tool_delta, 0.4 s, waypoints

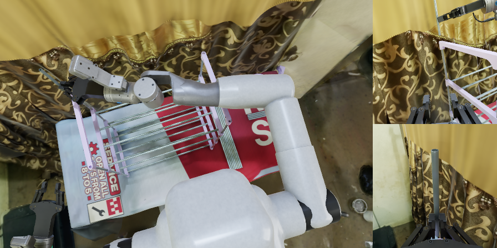R -341 658 271, -97 18 16, 16 0 99, 6. L -396 768 2, 9 -7 99, 99 8 -8, 30. Camera 1231, 0 97 24, 100 0 0

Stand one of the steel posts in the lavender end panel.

R493502504499500500494 L500500500500500500500
